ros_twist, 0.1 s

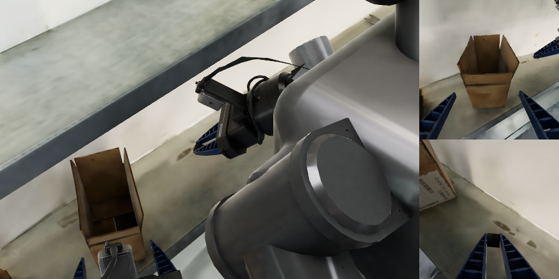R 324 30 58, 55 45 -70, 63 -77 0, 20. L 221 287 101, 87 -42 -27, -44 -90 0, 100. Camera -123 416 788, 47 -43 -77, -67 -74 0

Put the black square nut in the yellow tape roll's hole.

right_twist: {linear: {x: -0.002, y: -0.007, z: -0.002}, angular: {x: 0.00, y: 0.00, z: 0.00}}
right_gripper: {position: 0.000}
left_twist: {linear: {x: 0.000, y: 0.000, z: 0.000}, angular: {x: 0.00, y: 0.00, z: 0.00}}
left_gripper: {position: 0.101}
